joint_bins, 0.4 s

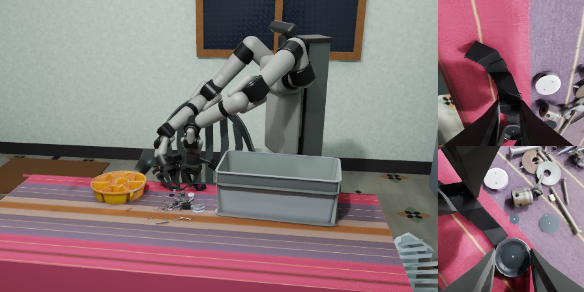R joints -39 6 -48 -47 -9 -11 -68, 485 48 17, -22 60 -77, 94 35 1, 34. L joints -65 23 -86 -72 -82 -51 -19, 423 85 36, 6 -3 -100, 53 85 0, 19. Camera 922 1757 829, -33 -88 -34, -94 35 0

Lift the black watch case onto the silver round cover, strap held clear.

128 128 129 128 128 129 129 68 128 128 128 128 127 128 128 103
